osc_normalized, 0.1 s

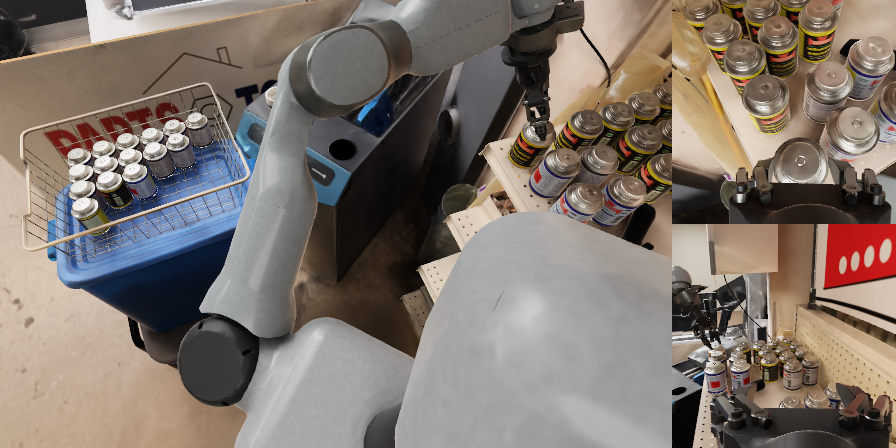R 293 -581 290, 85 45 -27, 48 -88 1, 89. L 648 -48 101, 12 -47 -87, -97 -25 0, 62. Camera -32 55 714, 42 22 -88, 46 -89 0

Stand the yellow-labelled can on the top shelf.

[0.000, 0.000, 0.000, 0.000, 0.000, 0.000, -1.00, -0.014, 0.028, 0.049, -0.020, -0.008, -0.003, -0.40]
